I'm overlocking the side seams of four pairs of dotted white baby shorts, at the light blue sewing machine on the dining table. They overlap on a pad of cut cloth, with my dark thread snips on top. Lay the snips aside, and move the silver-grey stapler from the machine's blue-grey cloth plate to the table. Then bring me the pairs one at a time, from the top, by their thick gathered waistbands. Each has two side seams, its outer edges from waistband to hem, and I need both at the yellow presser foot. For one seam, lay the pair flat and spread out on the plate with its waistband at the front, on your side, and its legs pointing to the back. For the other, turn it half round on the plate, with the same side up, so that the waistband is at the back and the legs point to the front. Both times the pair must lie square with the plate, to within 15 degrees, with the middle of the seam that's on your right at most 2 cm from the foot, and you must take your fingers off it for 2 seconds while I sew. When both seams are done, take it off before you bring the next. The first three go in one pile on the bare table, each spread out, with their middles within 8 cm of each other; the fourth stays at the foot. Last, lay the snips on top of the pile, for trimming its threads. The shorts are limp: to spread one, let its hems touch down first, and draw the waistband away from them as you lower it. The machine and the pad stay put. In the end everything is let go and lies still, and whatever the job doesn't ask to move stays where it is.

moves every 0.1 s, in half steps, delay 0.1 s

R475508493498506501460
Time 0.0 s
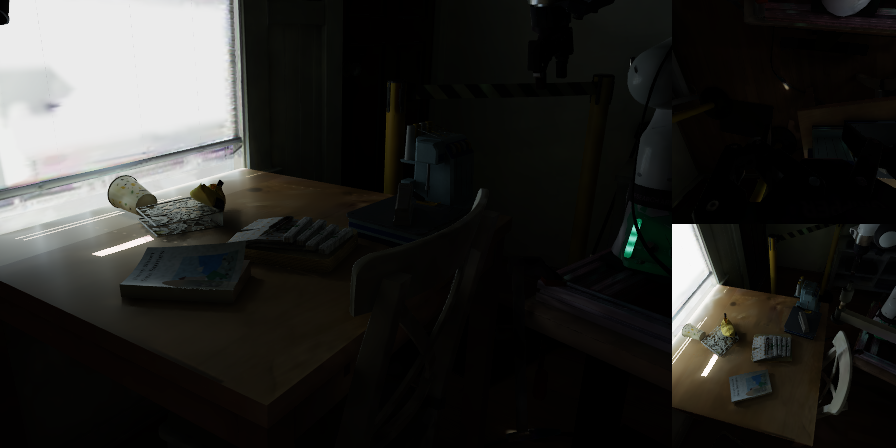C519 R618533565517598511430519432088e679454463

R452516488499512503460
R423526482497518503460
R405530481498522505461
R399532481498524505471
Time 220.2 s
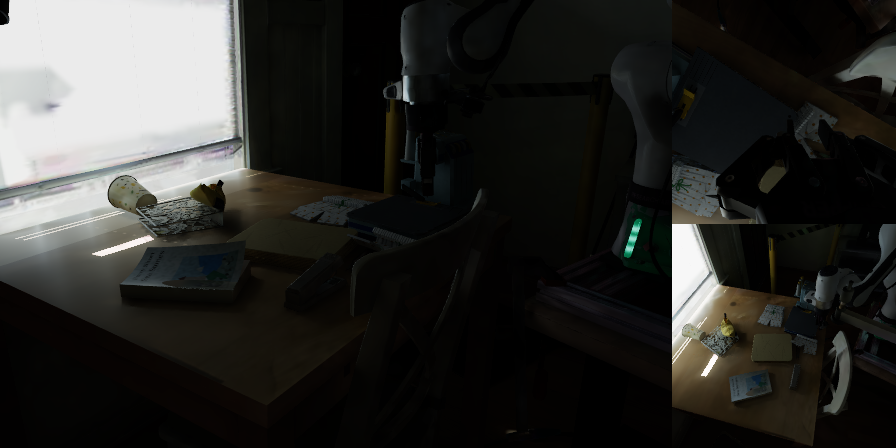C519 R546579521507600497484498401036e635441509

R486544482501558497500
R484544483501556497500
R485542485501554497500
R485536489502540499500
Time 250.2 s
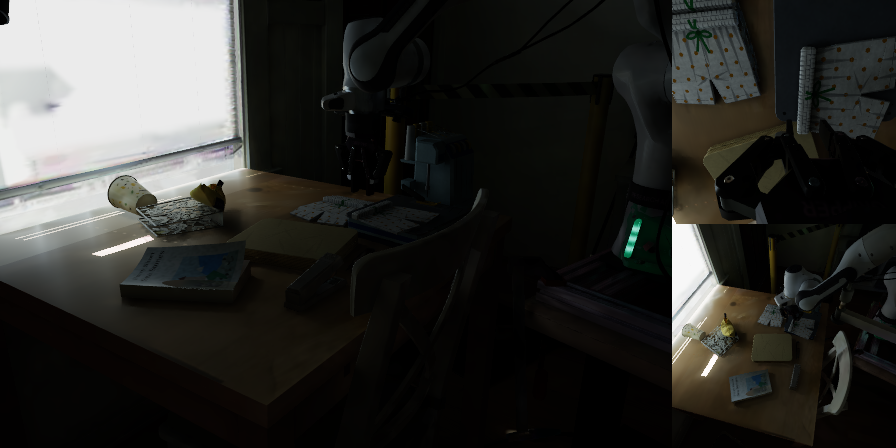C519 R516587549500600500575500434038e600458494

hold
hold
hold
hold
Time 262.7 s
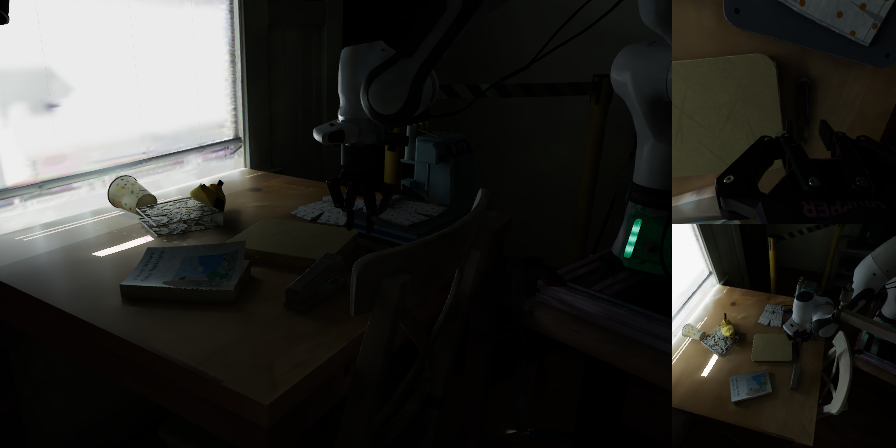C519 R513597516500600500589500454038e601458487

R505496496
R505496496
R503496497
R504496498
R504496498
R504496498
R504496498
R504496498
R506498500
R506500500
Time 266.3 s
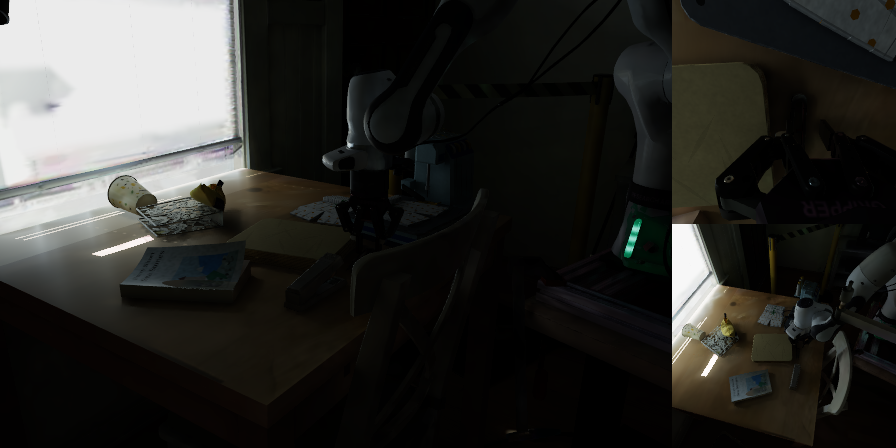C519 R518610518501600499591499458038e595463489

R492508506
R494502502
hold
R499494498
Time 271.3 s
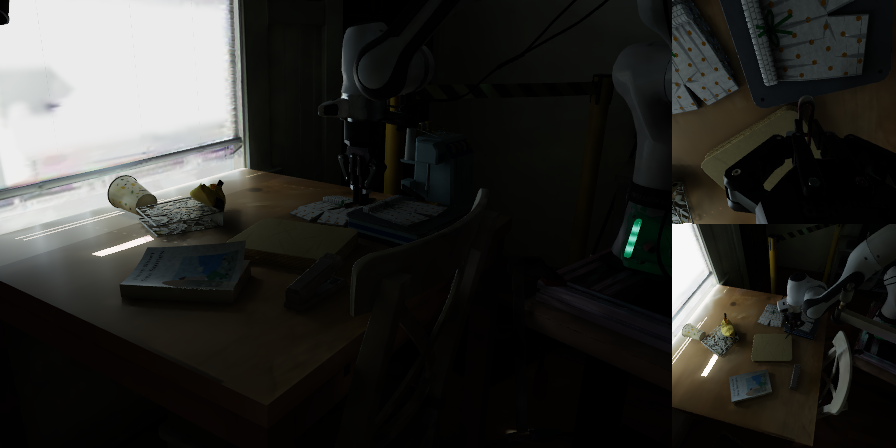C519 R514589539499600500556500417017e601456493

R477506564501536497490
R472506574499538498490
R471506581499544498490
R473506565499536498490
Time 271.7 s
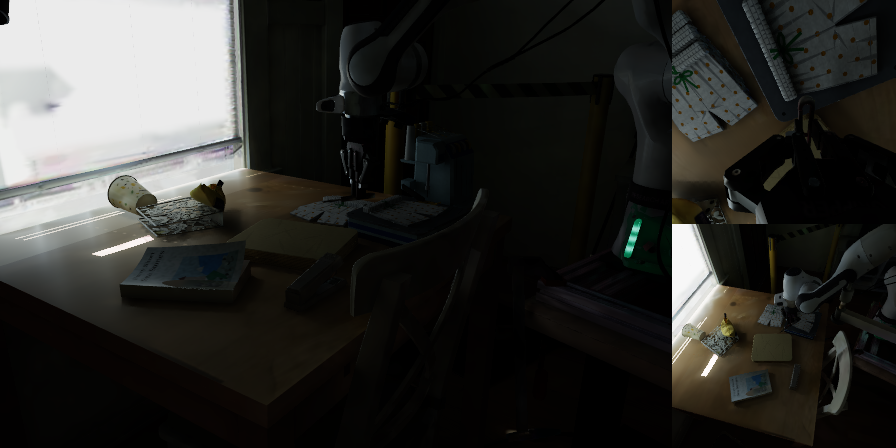C519 R513589549499600500539500408017e598459496

R471506575501538497490
R468506578501542497490
R470506562499534498490
R469506571499538498490
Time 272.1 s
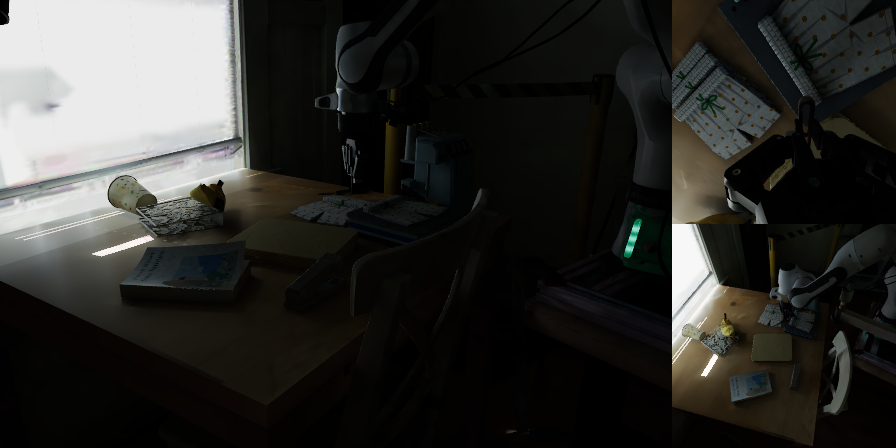C519 R512589559500600500521500402017e594462498

R468506580499542498490
R471504566499536498490
R470508573502538499490
R468512578502544499490
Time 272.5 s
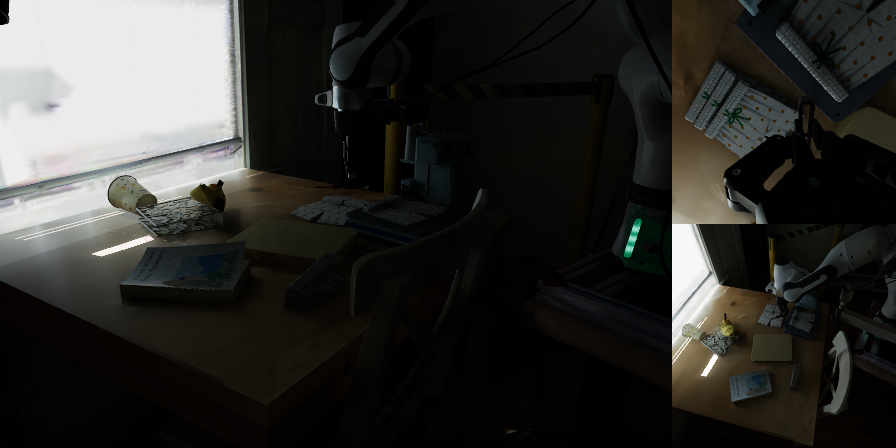C519 R510588570500600500502500400017e590466502

R471512560499534498490
R470526562499538498490
R470540564499542498490
R470556562499546498490
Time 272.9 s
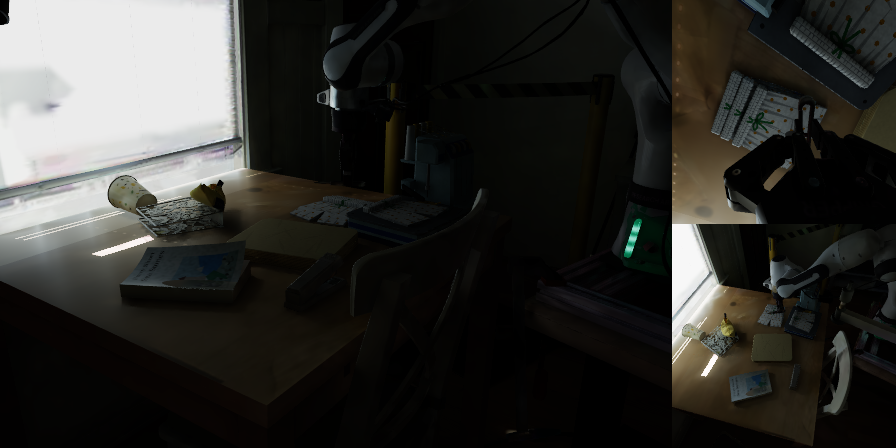C519 R508590579500600500483500401017e587471506

R471564555501542497490
R472560542499534498490
R472556527500524500490
R473548513500516500490
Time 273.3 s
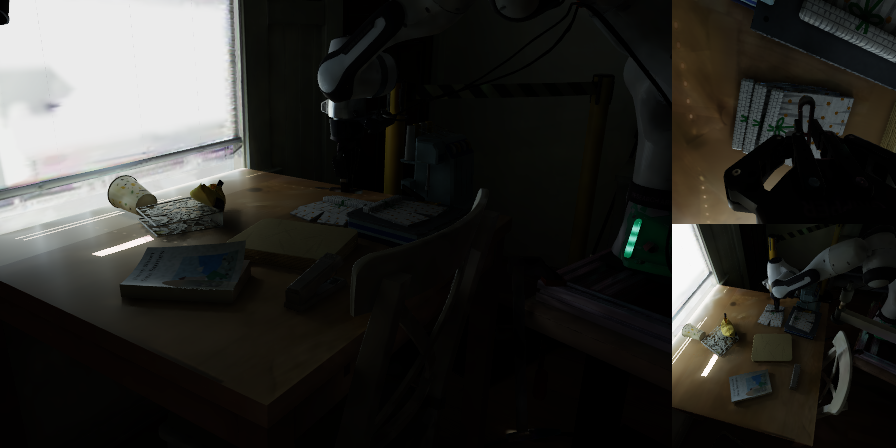C519 R508597588500600500463500407017e582478510

R473540509498512501490
R474530504498508501490
R476526504
R479524502
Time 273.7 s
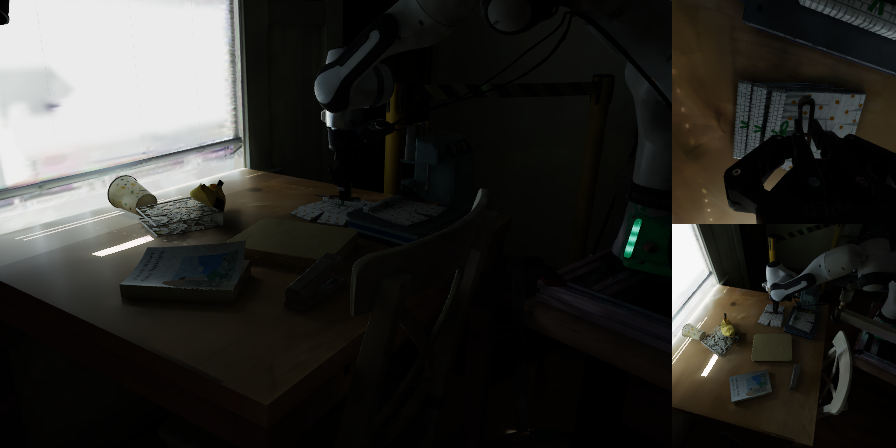C519 R507602589501600500458501409017e580483511

R480526500
R482522499
R480524500
R481524501
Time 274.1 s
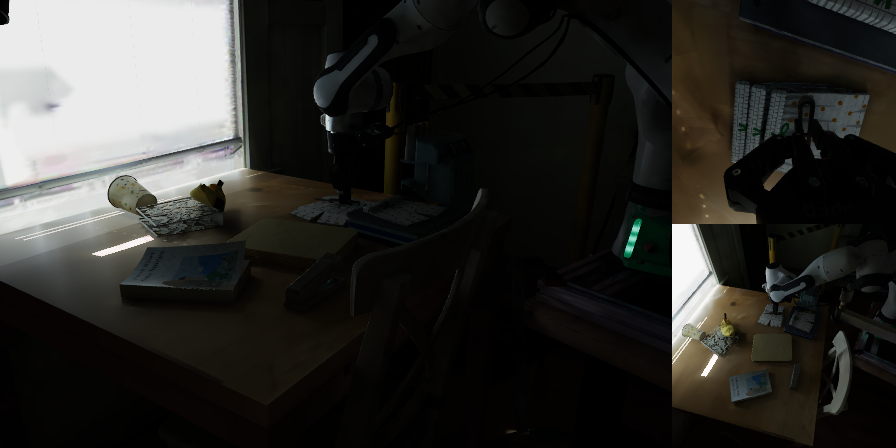C519 R507604589502600500458500409017e579484512

R481520501
R479516502
R479512502
R479510502
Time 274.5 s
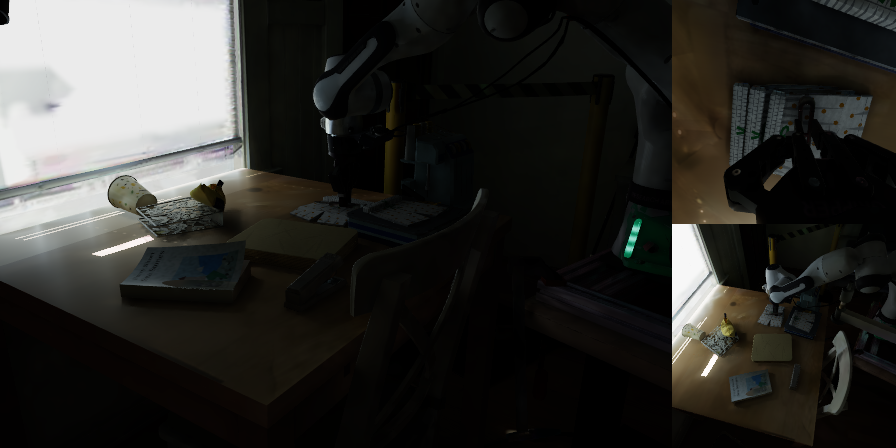C519 R507606589502600499458500409017e578485512

R479510502
R479510502
R484510502
R488508503
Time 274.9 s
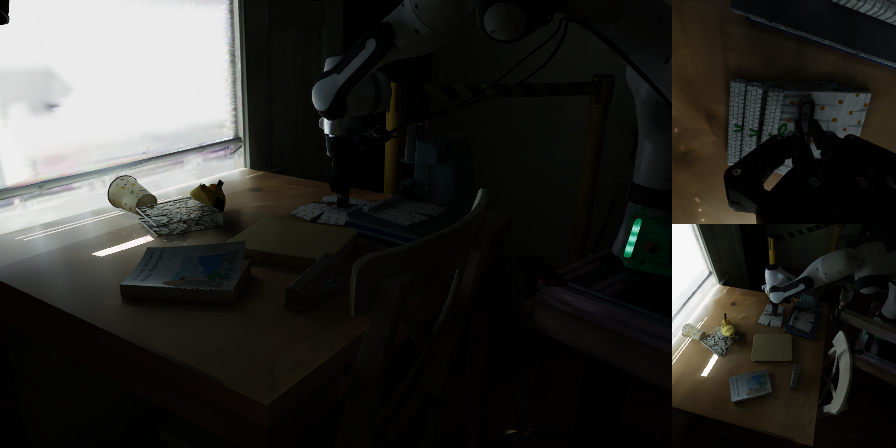C519 R505606589501600499457499410017e578486512

R494506502
hold
hold
hold
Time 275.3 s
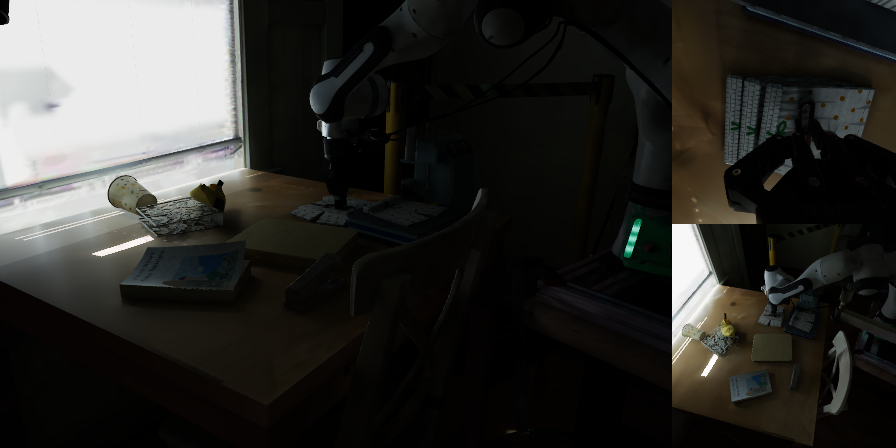C519 R504608589501600499457500410017e577488512

hold
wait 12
R502498499500500500519
R502496499500500500519
R502496499500500500519
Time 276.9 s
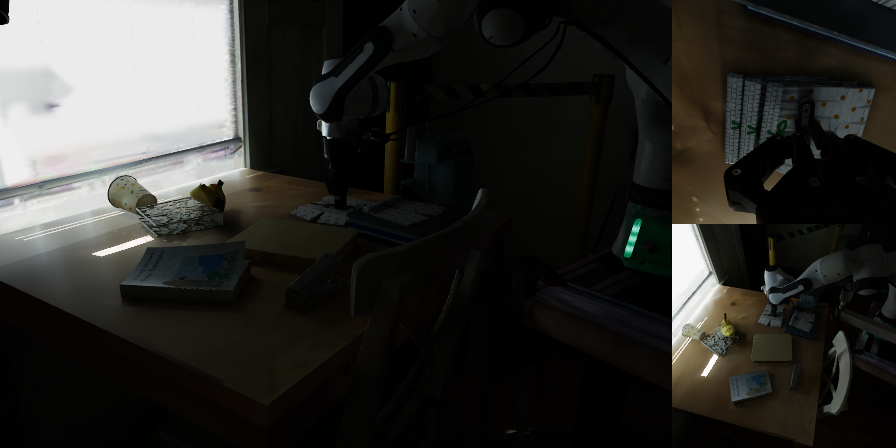C519 R504607589500600500457500410022e577488512

R502496499500500500510
R503472497
R503448497
R508406494500500500540
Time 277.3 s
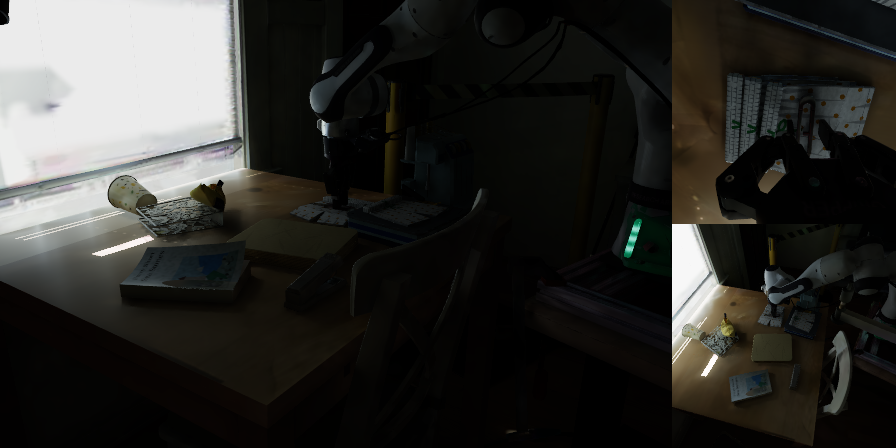C519 R504606590500600500457500410037e578487512

R516374491501498497540
R525354481498498496540
R530346474496500495539
R534366473496500495530
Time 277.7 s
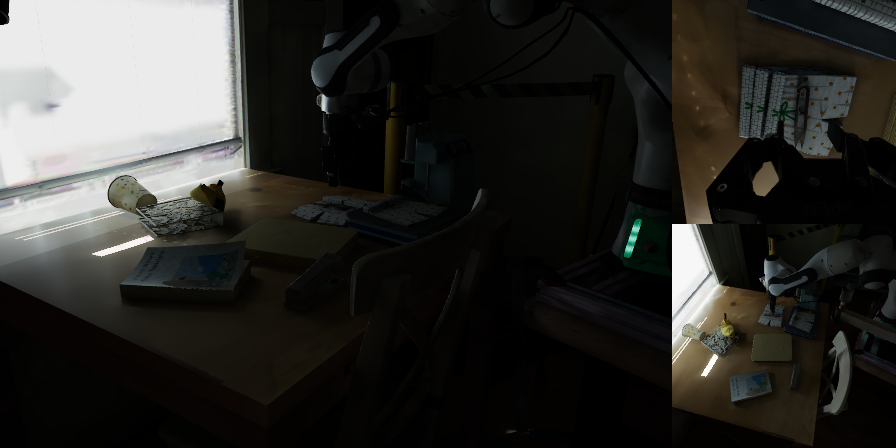C519 R503590591498600502457501410063e582479511

R535388475495500493520
R530432479497500493512
R525468483497500493500
R520492490499500492500
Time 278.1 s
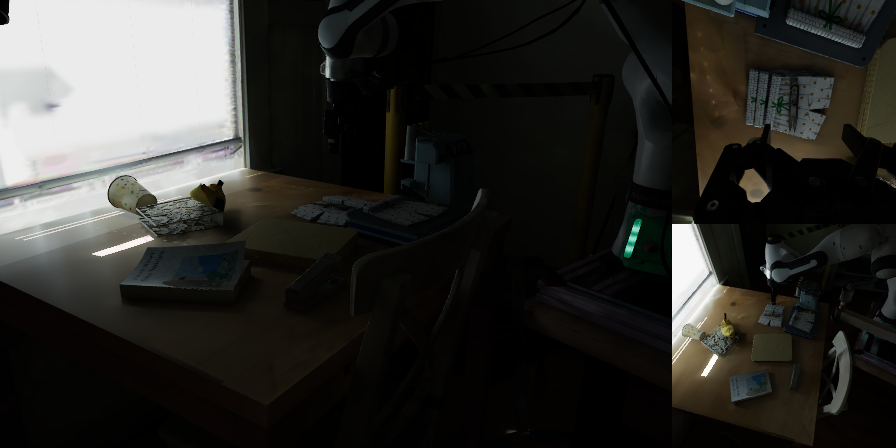C519 R505574588497600500457499410088e588469509

R518502492501498491500
R516500496501498491500
R512498497501498493500
R508496499500500494500
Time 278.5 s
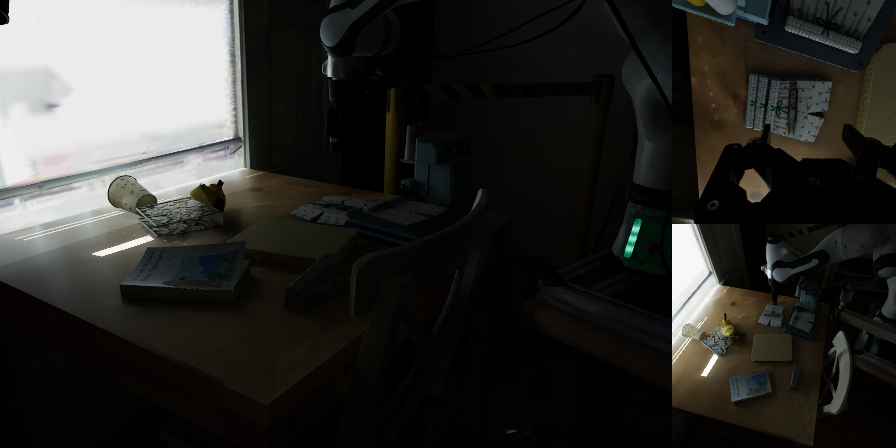C519 R506574587498600500457499410088e589468508

R504496500
R503496501
R497496503
R495498504
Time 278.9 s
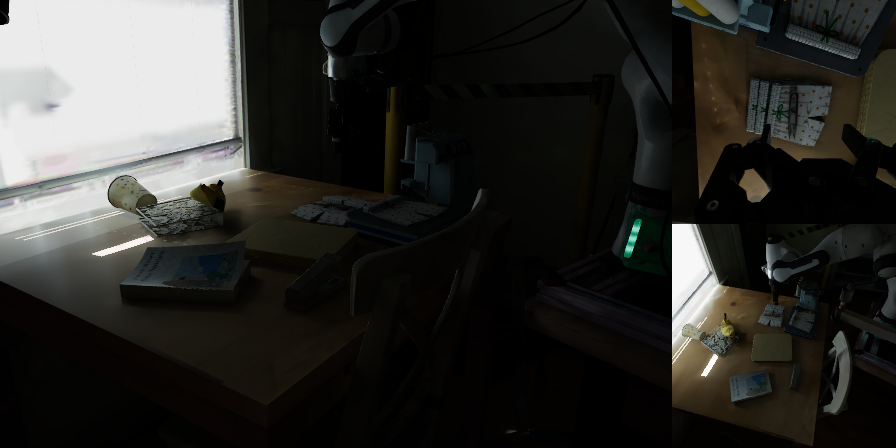C519 R508574587500600499457499410088e589468508

R494498502
R497500503
R497502503
R499504503
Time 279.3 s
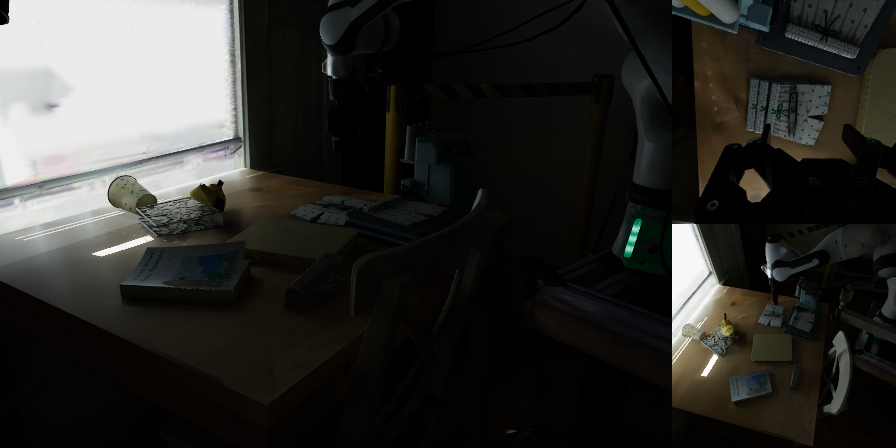C519 R507573587500600499457499410088e589468508

R499504503
R499504503
R499504503
R499504503
R499504503
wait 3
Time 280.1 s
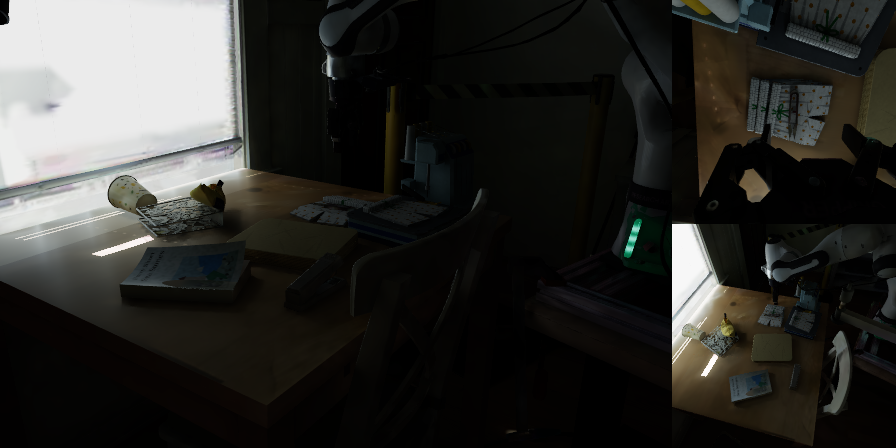C519 R508573587501600499457500410088e589468508

hold
hold
hold
hold
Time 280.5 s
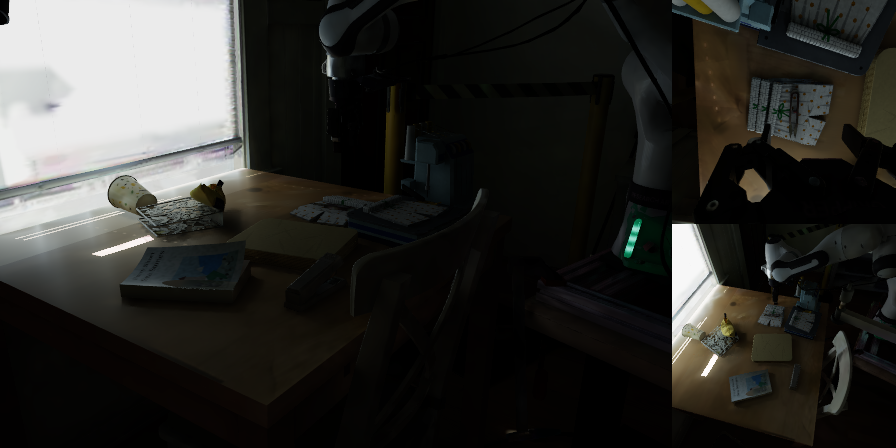C519 R507573587501600500457500410088e589469508

hold
hold
hold
hold
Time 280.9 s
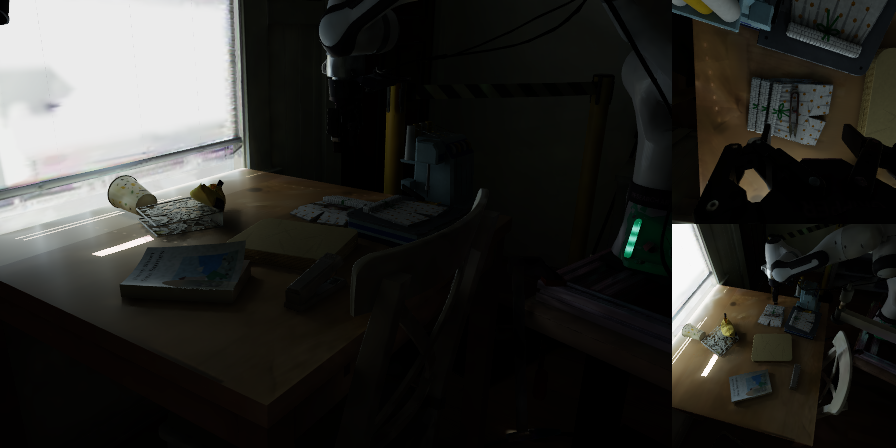C519 R507573587501600500457500410088e589469508

hold
hold
hold
hold
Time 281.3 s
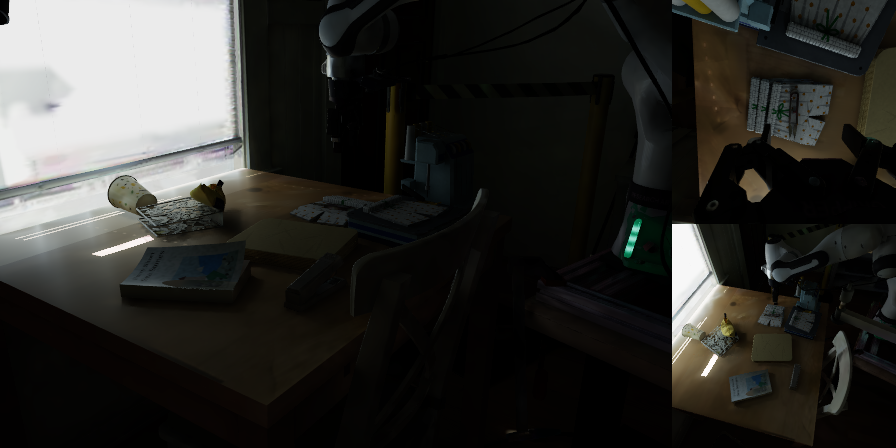C519 R507573587501600499457500410088e589469508

done
